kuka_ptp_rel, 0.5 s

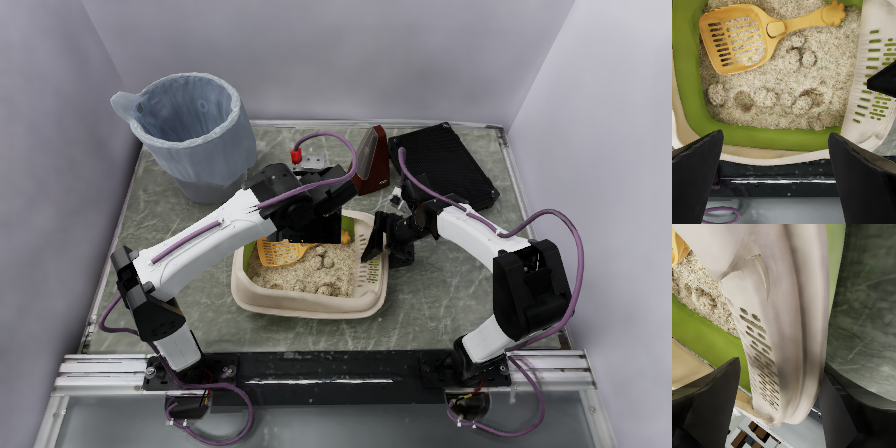R joints 20 90 56 -39 -30 30, 239 -111 89, 7 56 -83, -6 -83 -56, 59. L joints -58 97 107 -84 -26 -52, 219 52 250, 51 1 -86, -2 -100 -3, 88. Camera -177 8 946, 52 -3 -86, -1 -100 2

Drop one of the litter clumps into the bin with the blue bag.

R: PTP_REL {A1 -0.19, A2 -0.08, A3 -0.04, A4 0.11, A5 -0.11, A6 0.05}
R: GRIP(20.5)
L: PTP_REL {A1 0.04, A2 -0.04, A3 -0.04, A4 -0.01, A5 -0.14, A6 0.16}
